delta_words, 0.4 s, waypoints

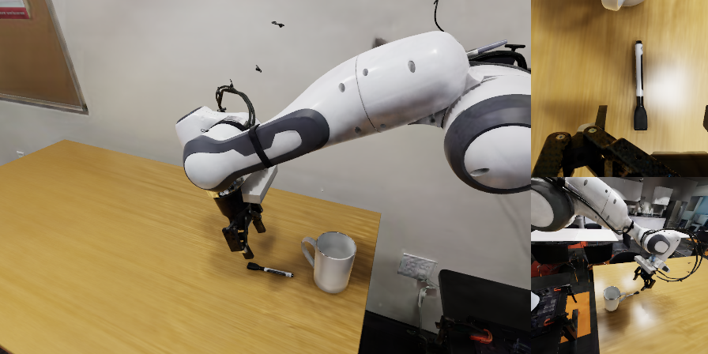R -29 520 526, 37 92 -12, -30 -1 -95, 88. Camera 610, -1 53 85, 100 1 0

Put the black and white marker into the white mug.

R left 1 up 1 away 4 tipaway 0
